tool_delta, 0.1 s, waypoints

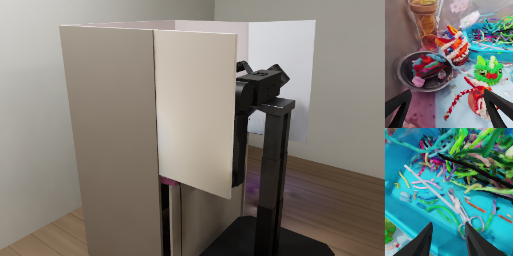R -158 714 2005, -67 74 0, 24 21 95, 43. L -179 679 1648, -74 38 55, 60 -1 80, 99. Camera 798, 0 34 94, 100 0 0

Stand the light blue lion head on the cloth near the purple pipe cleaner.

R476452481484505508529
